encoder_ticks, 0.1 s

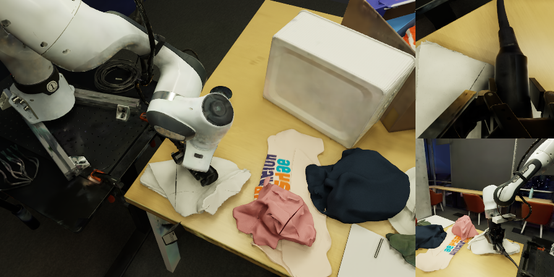R joints -37 43 40 -115 -21 127 41, 501 59 39, -34 18 -92, 43 90 2, 41. Camera 798 -373 794, -30 54 -79, 87 49 0
1623,2533,2503,735,1811,3495,2512,41

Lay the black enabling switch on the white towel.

1634,2533,2500,748,1806,3487,2520,2
